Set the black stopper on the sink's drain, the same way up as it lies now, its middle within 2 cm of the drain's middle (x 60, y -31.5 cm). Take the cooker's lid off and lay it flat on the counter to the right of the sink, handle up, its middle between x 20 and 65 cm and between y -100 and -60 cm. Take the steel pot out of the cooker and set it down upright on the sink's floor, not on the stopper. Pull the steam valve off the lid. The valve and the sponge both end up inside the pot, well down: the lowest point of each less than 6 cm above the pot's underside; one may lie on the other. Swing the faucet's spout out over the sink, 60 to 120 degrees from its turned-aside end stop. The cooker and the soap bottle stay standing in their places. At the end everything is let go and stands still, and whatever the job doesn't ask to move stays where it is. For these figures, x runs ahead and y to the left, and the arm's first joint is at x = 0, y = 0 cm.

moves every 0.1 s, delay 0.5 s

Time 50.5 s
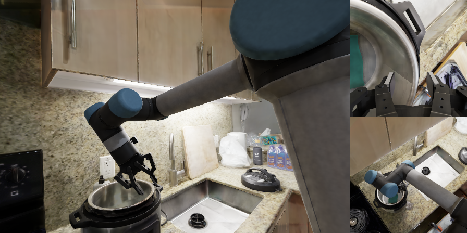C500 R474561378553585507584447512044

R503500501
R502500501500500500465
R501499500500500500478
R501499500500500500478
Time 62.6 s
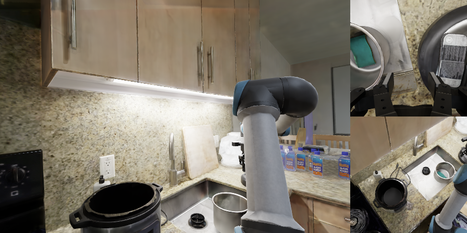C500 R607585487498600498587503550048

R555512537
R542513529
R528510519
R518508511
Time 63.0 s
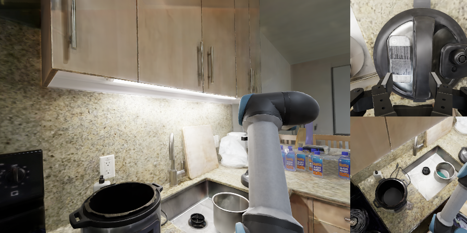C500 R630580502500600500589500546050

R511506506
R506504503
R504503501
R503503500
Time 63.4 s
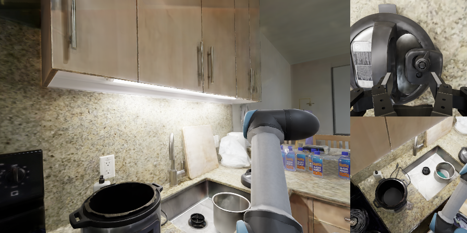C500 R642582510500600500589500546050

R503502500
R502502500
hold
hold
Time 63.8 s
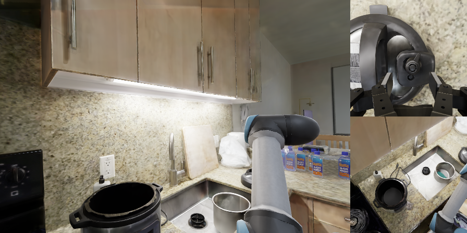C500 R645583512500600500589500546050

hold
hold
hold
R499508500
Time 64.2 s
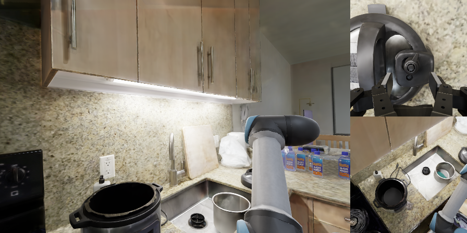C500 R646584512500600499589500546050

R499516501
R499527501501500500495
R499536501501500500495
R499537501500500500491
R499535501500500500491
R499525500500500501484
R499517500500500501486
R499510500500500501489
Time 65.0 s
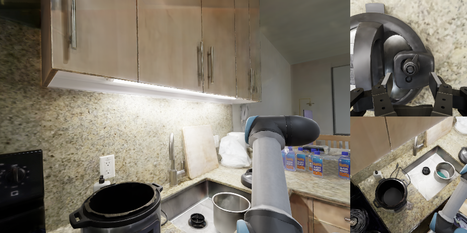C500 R646588512500600500589500546050

R499506500500500500490
R499504500
R499503500
R499502500
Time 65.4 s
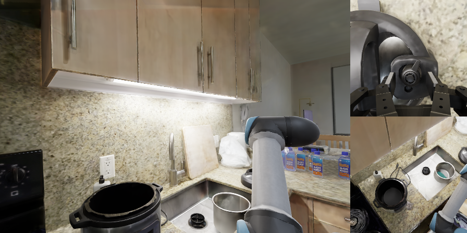C500 R646594513500600500589500546042

hold
hold
hold
hold
